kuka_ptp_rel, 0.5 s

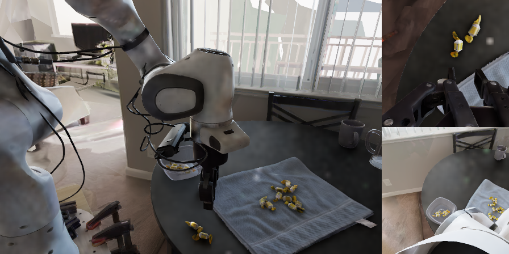R joints -39 -12 20 -160 7 150 23, 355 -137 129, 0 -3 -100, 74 67 -2, 31. Camera 48 -503 531, 52 75 -41, 83 -56 2

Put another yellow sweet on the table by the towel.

PTP_REL {A1 -0.88, A2 0.01, A3 0.75, A4 -0.01, A5 1.22, A6 -0.06, A7 -1.36}
